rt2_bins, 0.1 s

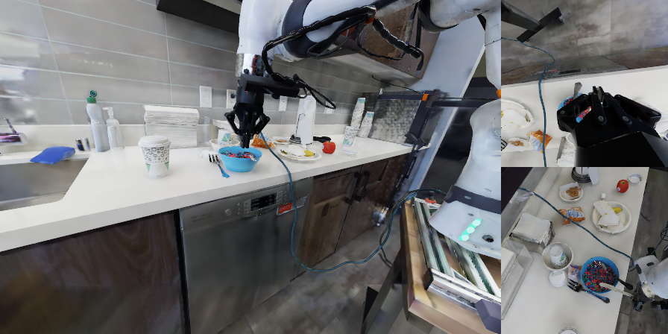R 567 359 141, 9 -4 -100, 46 89 1, 10. Camera 249 741 259, 57 -74 -36, -77 -63 8

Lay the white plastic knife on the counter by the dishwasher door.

0 141 142 120 126 123 136 255
